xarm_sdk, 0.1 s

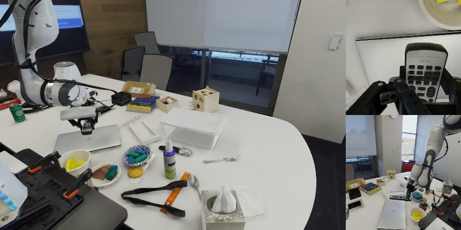R 424 185 157, 16 15 -98, -72 70 -1, 49. Camera -55 -620 655, 75 47 -47, 52 -85 -3
arm.set_servo_cartesian([424.1, 185.1, 156.5, -179.7, 12.8, -134.3])
arm.set_gripper_position(472)

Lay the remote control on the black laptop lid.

arm.set_servo_cartesian([434.5, 236.8, 141.3, -180.0, 11.9, -130.7])
arm.set_gripper_position(79)
